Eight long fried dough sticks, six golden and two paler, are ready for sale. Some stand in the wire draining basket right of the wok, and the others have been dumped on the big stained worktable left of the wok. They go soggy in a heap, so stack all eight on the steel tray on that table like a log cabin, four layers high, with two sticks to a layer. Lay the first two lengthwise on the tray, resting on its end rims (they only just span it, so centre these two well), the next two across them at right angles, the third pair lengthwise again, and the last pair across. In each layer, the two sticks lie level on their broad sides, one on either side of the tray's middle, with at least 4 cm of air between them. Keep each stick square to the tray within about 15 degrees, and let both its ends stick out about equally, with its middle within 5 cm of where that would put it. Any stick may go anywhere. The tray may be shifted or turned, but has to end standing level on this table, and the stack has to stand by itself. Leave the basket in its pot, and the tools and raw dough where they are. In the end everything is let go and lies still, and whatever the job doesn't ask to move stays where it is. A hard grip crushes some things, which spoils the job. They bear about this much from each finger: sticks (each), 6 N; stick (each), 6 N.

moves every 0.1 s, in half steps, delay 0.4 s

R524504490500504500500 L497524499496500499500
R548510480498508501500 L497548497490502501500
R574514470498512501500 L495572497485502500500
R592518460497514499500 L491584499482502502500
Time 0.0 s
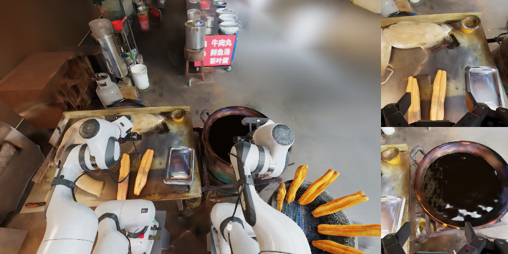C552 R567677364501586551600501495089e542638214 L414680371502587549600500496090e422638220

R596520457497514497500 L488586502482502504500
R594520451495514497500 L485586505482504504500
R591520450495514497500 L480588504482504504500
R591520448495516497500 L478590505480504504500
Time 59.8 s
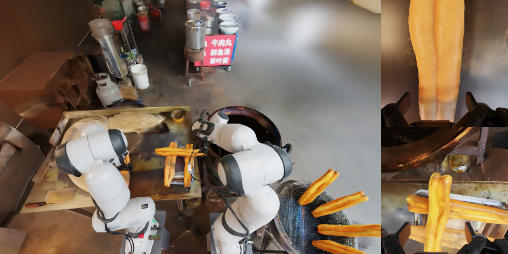C552 R510745394466594499509502400089e543614298 L374784360503598481597502523090e410621320

R584480461503486491500 L495518504506498498500
R588480460503484489500 L495516504506498498500
R596480457502484487500 L497516503506498498500
R580480460501486489500 L497514503506498498500
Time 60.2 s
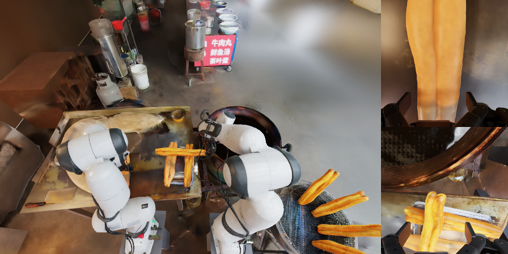C552 R522743392470595498516502401089e547612295 L374786360503598481597502523090e409622322

R582480459503486491500 L497512503508498498500
R583480459503484489500 L497510503508498498500
R593482456503482489500 L495508504506498498500
R577482459503486491500 L497506503506498498500
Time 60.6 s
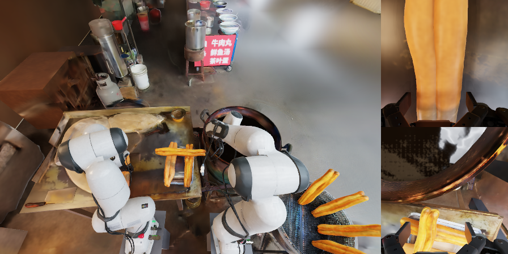C552 R535742390475597497522503402089e550612292 L374787360503598481597502523090e409623323

R577482459503486491500 L497506503506498498500
R581482458505484488500 L496506501
R589482455505484488500 L497504499
R573484458503486491500
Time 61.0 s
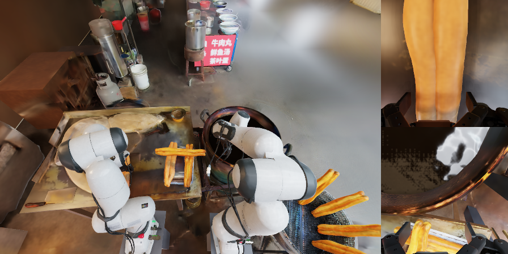C552 R548741387479598497528503404089e553611289 L374788360503598482597501523090e408624324

R576484455503486491500 L502500499500500500472
R578484454505484488500 L504500499500500500472
R585486452505482488500 L504498499500500500473
R570486457505486490500 L502498499500500500489
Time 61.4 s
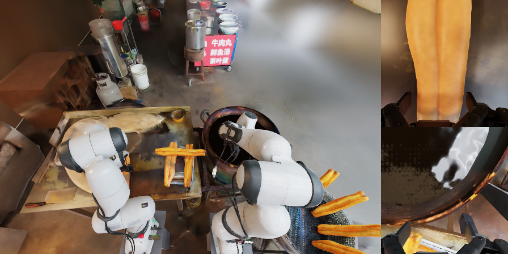C552 R560740384484599497534503406089e555611286 L373789360504599484597500524090e408624324

R572486456505486490500
R576486455507484489500
R582488453507482487500
R566488458507486489500
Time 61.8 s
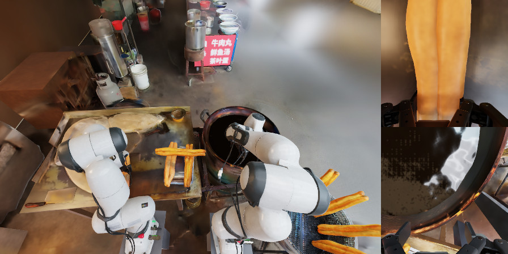C552 R572740381488599498540502408089e557611282 L373789361504599484597500524062e408624324

R568490457509486489500
R571490459511484488500
R578492456511482488500
R563492461510486491500
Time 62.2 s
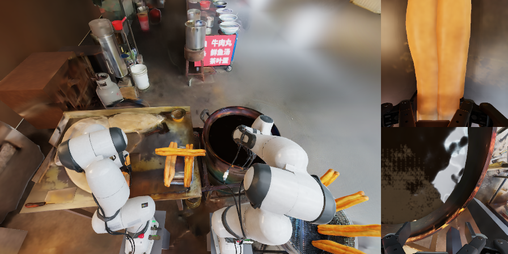C552 R584739376492600498546502411089e558611279 L373789361504599484597500524062e408624324

R565492460512486490500 L501496497
R567492460511484488500 L501492497
R574494456513482488500 L501488497
R559494460512484490500 L501488497
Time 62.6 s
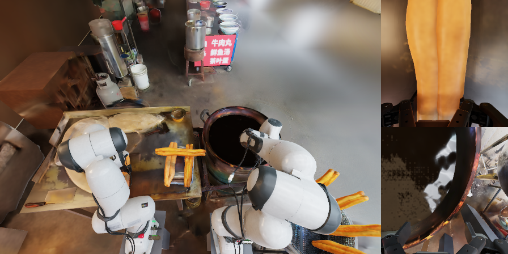C552 R596739371496600500551501414089e560611276 L373789361504599484597500524062e408624324

R560494458512484490500 L503482497
R562494457512484490500e499504452 L503476497
R569494453513482488500 L501472497
R556494459512484490500 L501470497
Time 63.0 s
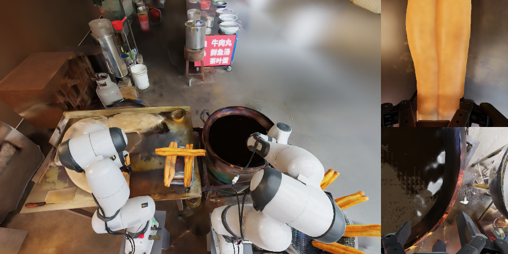C552 R608739366500600502556502417089e561611273 L373789361504599484597500524062e408624324

R556496457512484490500 L501466496
R558496457512484490500 L501462496
R565496454513482488500 L500458494
R551496461512484490500 L500460494
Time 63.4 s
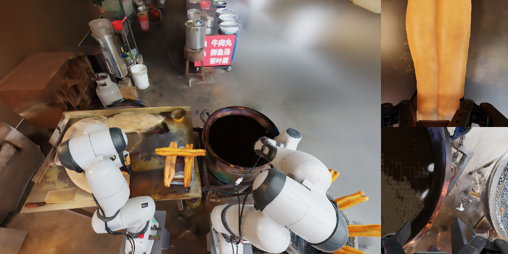C552 R619739360504600506562502421089e561611271 L374788361504599484597500524062e408624324

R552498458512484490500 L498458494
R554498458513484489500 L498456492
R561500453513482488500 L498454492
R548500460512484490500 L497460490
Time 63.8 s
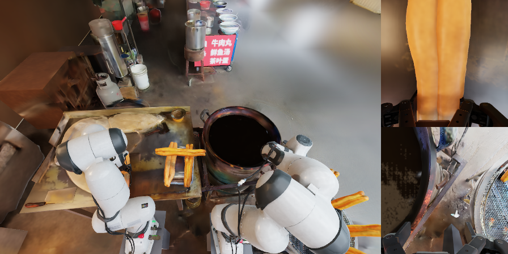C552 R631739354507599510566503425089e562612269 L374786361504599485597500524062e409622322

R547502458512484490500 L497466490
R550502459512482490500 L497474490
R558504457513482489500 L497480490
R543504470513486494500 L496482493
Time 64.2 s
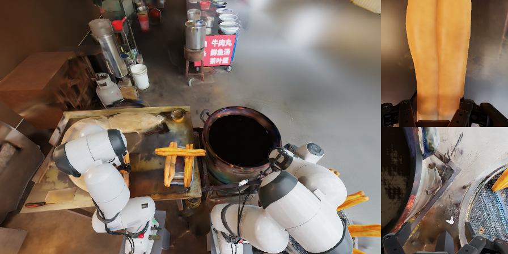C552 R641740347510598514571503430089e564612267 L374783361505599485597499524062e409621319

R544504473513486494500 L496482493
R547504477515484493500 L496482495
R559502473515482493500 L497486499
R550502480513486496500 L499492498
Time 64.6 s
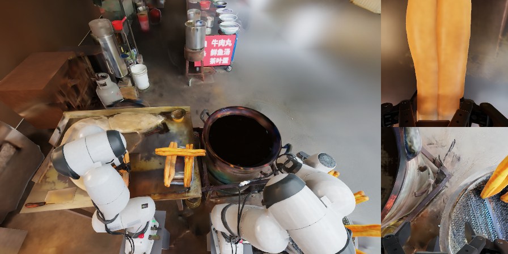C552 R652741338514597518576501435089e565613265 L374781361505599485597499524062e410620317

R554502479513486496500
R557502480515486493500e537516471
R564504478517484493500e545524456
R552502486517486495500
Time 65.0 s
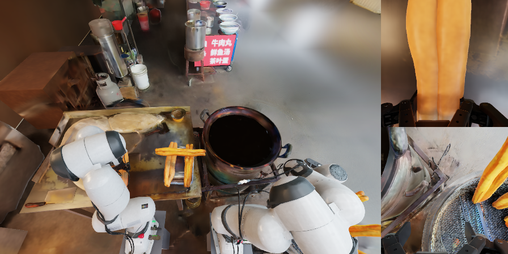C552 R660742330515596523580502441089e569614263 L374779361504599484597500524062e410619315

R553506489520486496500 L497502503
R556510493523484495500 L497502503
R566514490525482494500 L497502503
R556516497524484497500 L497502503
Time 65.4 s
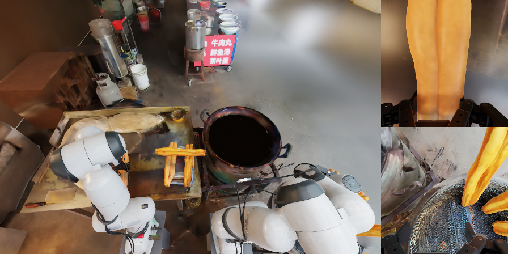C552 R670743322518595526584500446089e573615261 L374778360504599484597500524062e410618314

R561524500527484493500 L497502503
R566532502529482493500 L497502503
R576538501532482490500 L497502503
R566534509529484491500 L497502503
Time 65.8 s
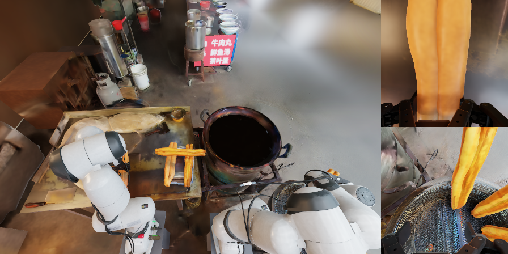C552 R680744315519593532587499450089e578619255 L374779360504599484597500524062e410618314

R563544520533486492500 L497502503
R556546532533488492500 L497502503
R553548536532488490500 L497502503
R548546537531490490500 L499502503
